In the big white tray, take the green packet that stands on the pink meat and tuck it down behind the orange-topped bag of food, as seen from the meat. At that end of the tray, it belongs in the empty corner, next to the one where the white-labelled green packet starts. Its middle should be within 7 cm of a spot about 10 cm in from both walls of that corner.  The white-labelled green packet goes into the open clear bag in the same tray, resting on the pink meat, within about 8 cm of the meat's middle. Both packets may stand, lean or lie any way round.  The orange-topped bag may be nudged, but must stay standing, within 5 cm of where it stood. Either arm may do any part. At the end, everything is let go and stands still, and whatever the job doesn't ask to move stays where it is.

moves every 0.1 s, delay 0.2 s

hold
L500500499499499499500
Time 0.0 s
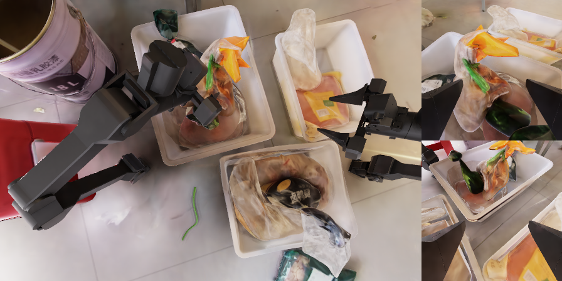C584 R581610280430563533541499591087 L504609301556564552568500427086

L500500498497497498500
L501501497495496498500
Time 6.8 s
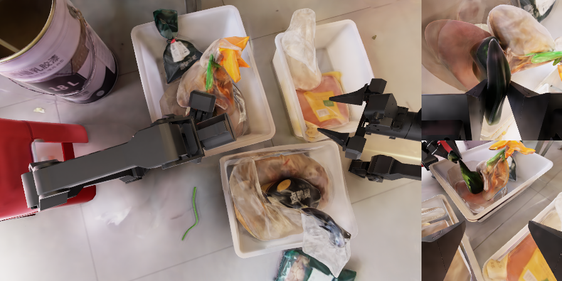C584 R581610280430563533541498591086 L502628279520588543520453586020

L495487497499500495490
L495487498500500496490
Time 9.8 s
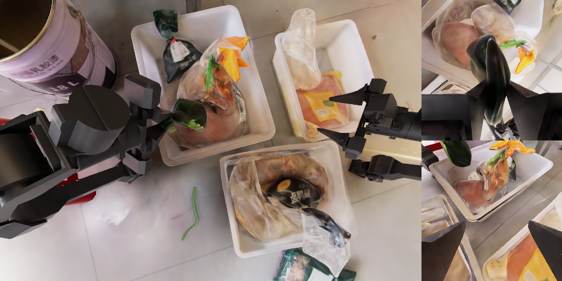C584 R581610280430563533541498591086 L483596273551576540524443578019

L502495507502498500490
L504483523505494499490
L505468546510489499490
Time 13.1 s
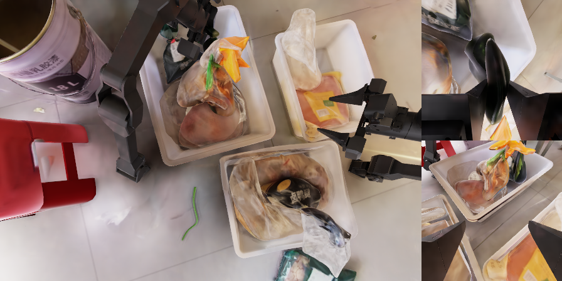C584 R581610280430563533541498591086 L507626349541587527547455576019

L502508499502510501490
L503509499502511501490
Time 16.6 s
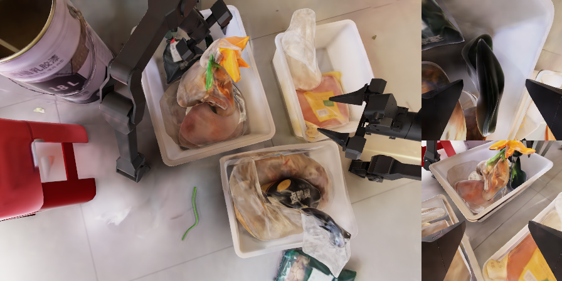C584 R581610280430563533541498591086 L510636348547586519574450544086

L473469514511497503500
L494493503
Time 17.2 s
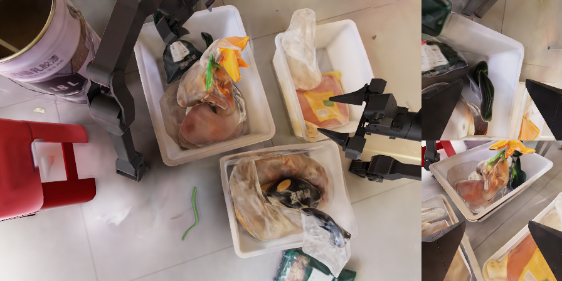C584 R581610280430563533541498591086 L498622355542584535575446538086

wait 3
L493503502502500503500
L479510505506500512500
L460520508510501522500
L445526507511502530500
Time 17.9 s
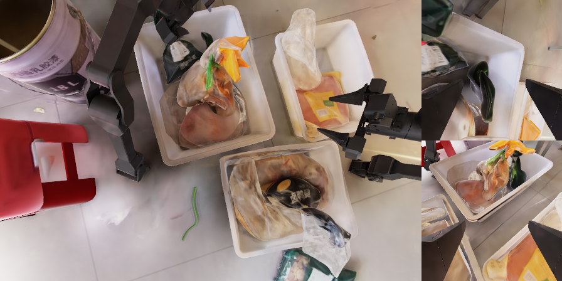C584 R581610280430563533541498591086 L495624356537585538578449537086

L441525502510503532500
L447519498507503529500
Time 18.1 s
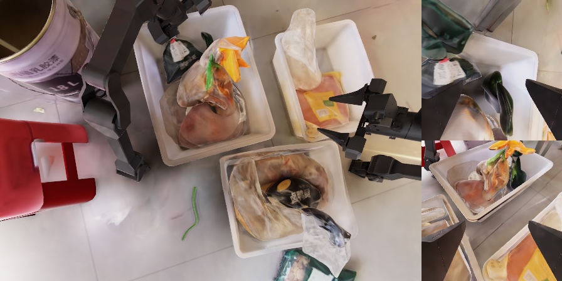C584 R581610280430563533541498591086 L487628357525587542585459533086

L464512497504502520500
L485505498501501508500
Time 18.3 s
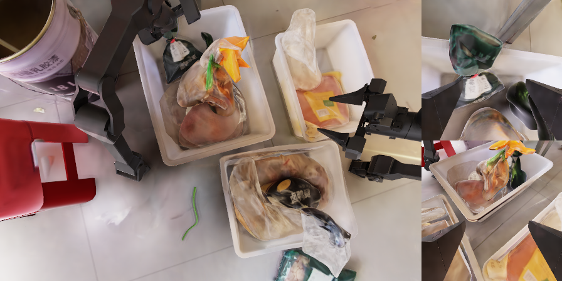C584 R581610280430563533541498591086 L473633357503587549594481528086

L498500499
hold
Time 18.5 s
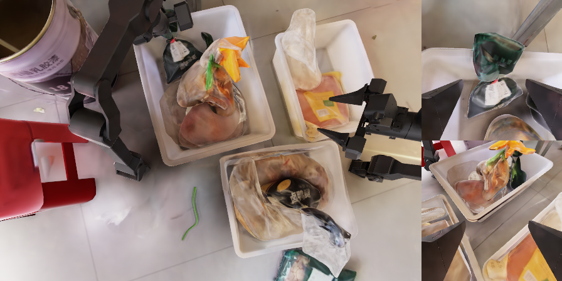C584 R581610280430563533541498591086 L470634357498587550595487527086

hold
hold
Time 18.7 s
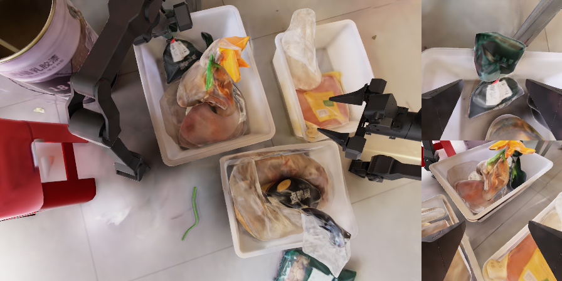C584 R581610280430563533541498591086 L470634357498587550595487527086

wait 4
L499505503500499501500
L498510506
L498514506500498501500
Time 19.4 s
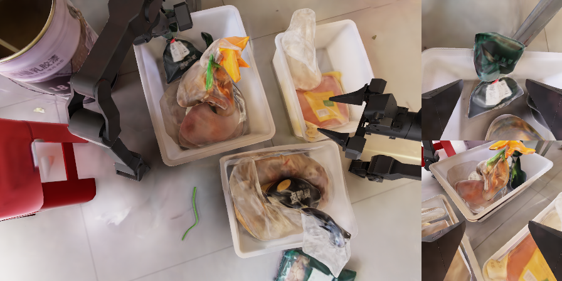C584 R581610280430563533541498591086 L469634357498587550595487527086

L498514506
L498514506500499500495
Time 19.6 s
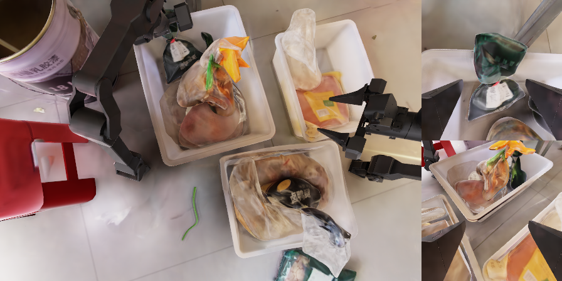C584 R581610280430563533541498591086 L469636358497587550595488527086

L499514507500499500495
L499513506
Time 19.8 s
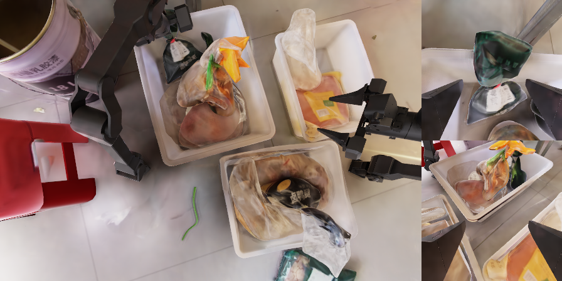C584 R581610280430563533541498591086 L469640359496586550595488529082

L499513506
L500511505
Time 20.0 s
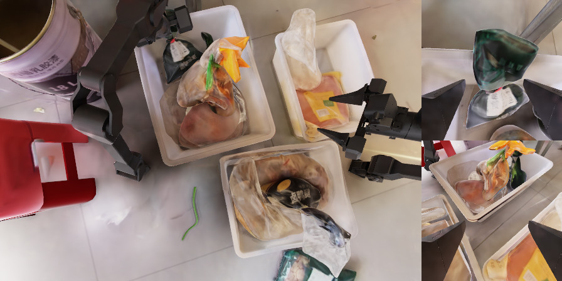C584 R581610280430563533541498591086 L469642361496586550595488529081

L500509504
L500506501500500500460
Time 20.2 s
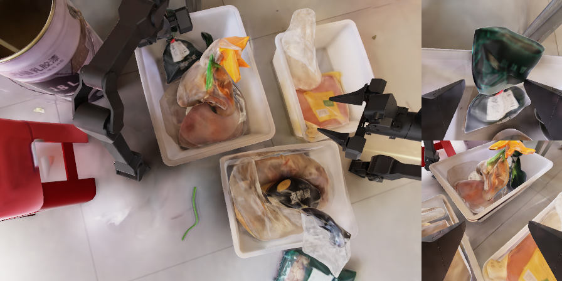C584 R581610280430563533541498591086 L468644362495586550595488530081

L500503500500500500460
L500501500500500500460
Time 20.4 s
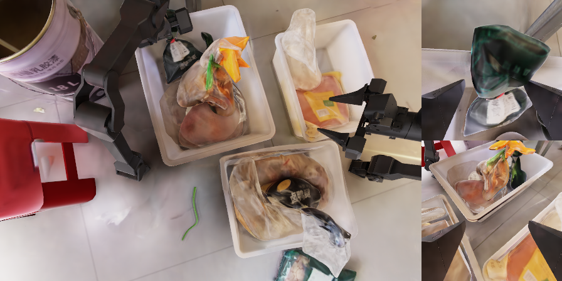C584 R581610280430563533541498591086 L468646362495586550595488530067

L500500500500500500460
L500501500500500500464
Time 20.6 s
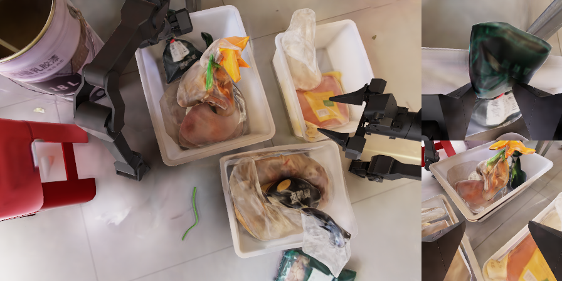C584 R581610280430563533541498591086 L468646362495586550595488530036

L500500500500500500466
L500501500500500500466
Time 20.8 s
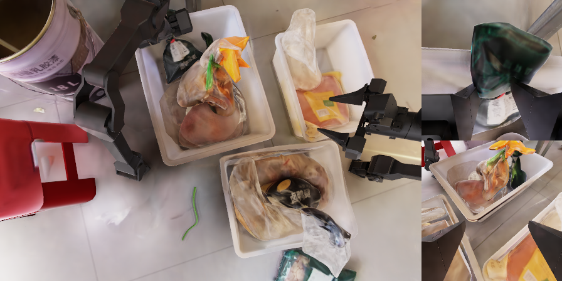C584 R581610280430563533541498591086 L468646362495586550595488530034

L500500501500500500466
L499495498
L497490496500499499490
L496486494
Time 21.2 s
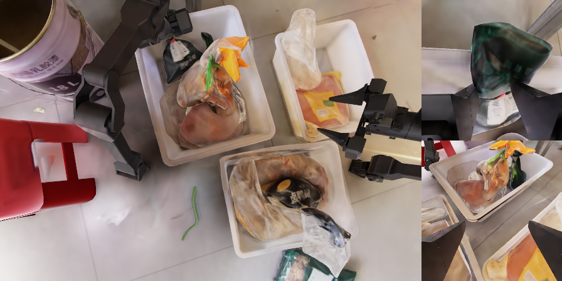C584 R581610280430563533541498591086 L468646362495587550595488530034

L497486496501499498490
L497487496502499498490
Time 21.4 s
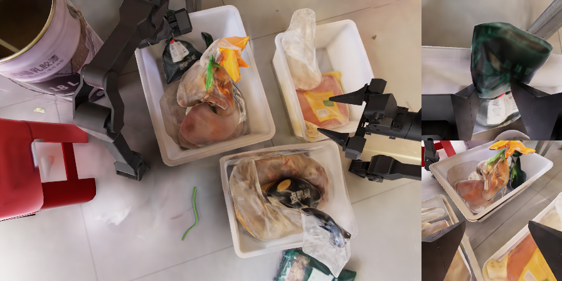C584 R581610280430563533541498591086 L467644361495587549595488530034

L496486495502499498490
L495485494501498498490
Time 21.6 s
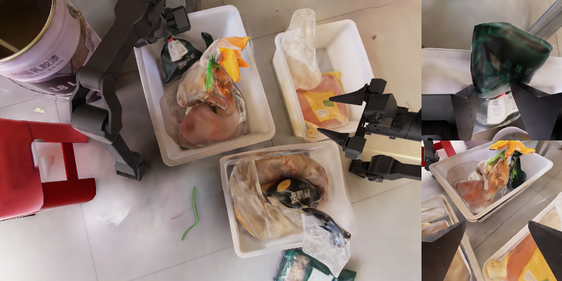C584 R581610280430563533541498591086 L467642360496587550594487531034

L496487495
L497488495501498498490
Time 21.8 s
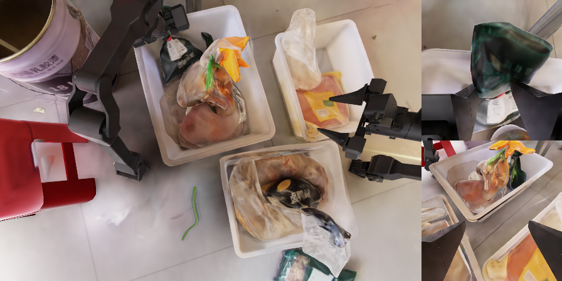C584 R581610280430563533541498591086 L466639359496586551594486531034

L496486495502498498490
L496485494502497498490
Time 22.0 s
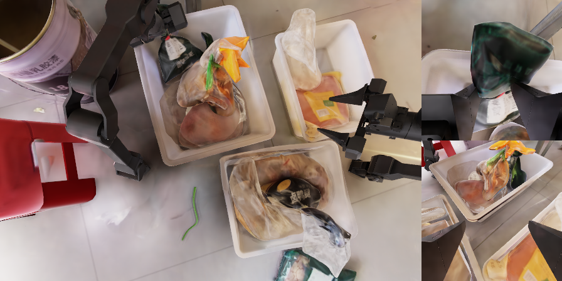C584 R581610280430563533541498591086 L465637358496586551593485533034

L496488495501498498490
L496488495502497498490
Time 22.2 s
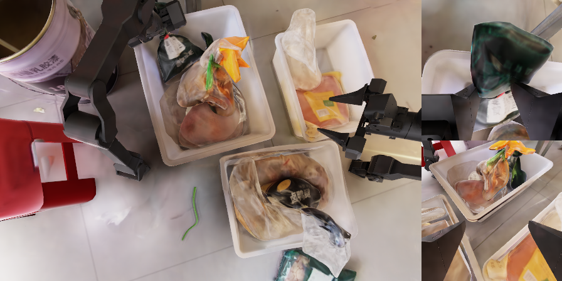C584 R581610280430563533541498591086 L464634357497585552592483534034

L496485495503497498490
L496485494502497498490
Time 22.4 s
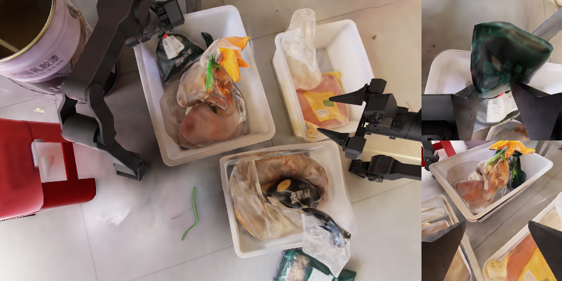C584 R581610280430563533541498591086 L464632356497585552592482535034

L496487495502497498490
L496488495502496498490
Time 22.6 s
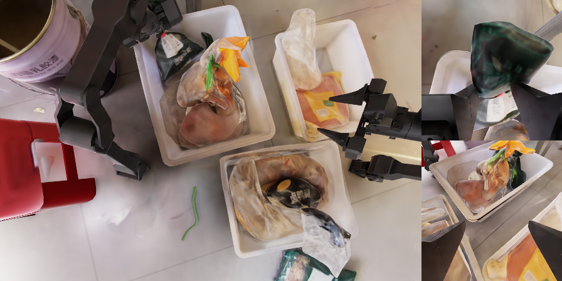C584 R581610280430563533541498591086 L463629355497585553591480537034

L495487494502495497490
L495486494502495497490
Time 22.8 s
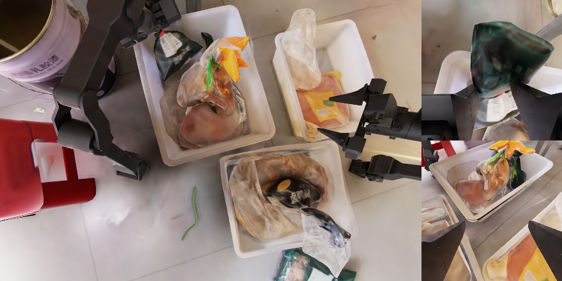C584 R581610280430563533541498591086 L462627354497584554589478539034

L495487495502496498490
L495487495503496498490
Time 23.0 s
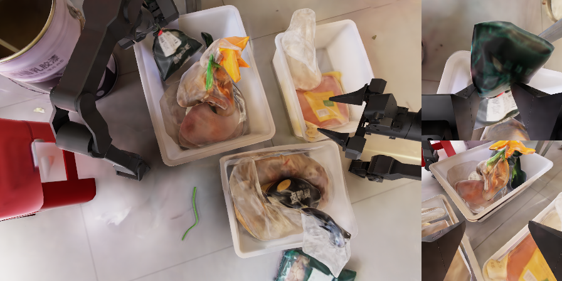C584 R581610280430563533541498591086 L461625353496584555587476542034

L495487494503496497490
L494486493503495497490
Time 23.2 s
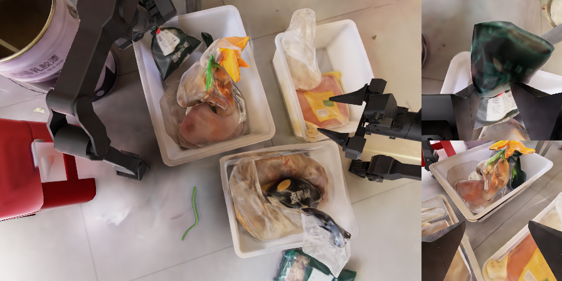C584 R581610280430563533541498591086 L460623352496583556586475544034

L496488494502496498490
L496488494502495498490
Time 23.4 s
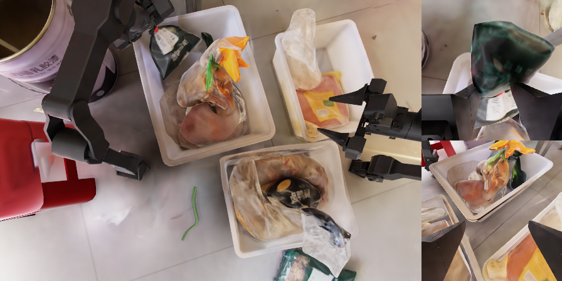C584 R581610280430563533541498591086 L458620351496582557584472547034

L495488494503495497490
L494485493504494497490
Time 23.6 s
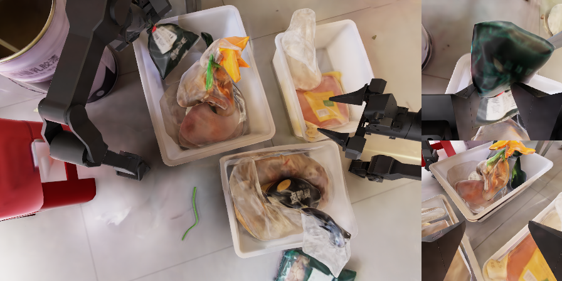C584 R581610280430563533541498591086 L458619350495582558583471548034

L495488494503495497490
L498494497501497499490
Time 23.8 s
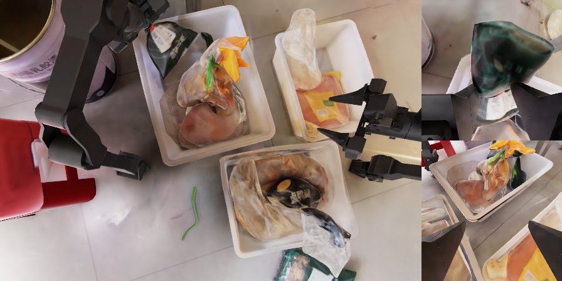C584 R581610280430563533541498591086 L457616348494580560580468551034

L500497499
hold
